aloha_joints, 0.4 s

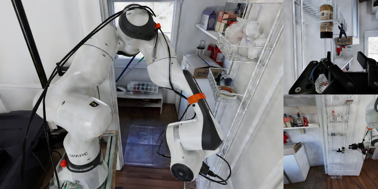R joints 62 49 -61 -148 138 82 -146, 520 140 84, 57 76 -31, -80 60 0, 64. Camera 181 -379 631, 6 84 -53, 100 -7 1
[1.084, 0.854, -1.063, -2.577, 2.401, 1.432, -2.554, 0.73]

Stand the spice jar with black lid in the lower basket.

done
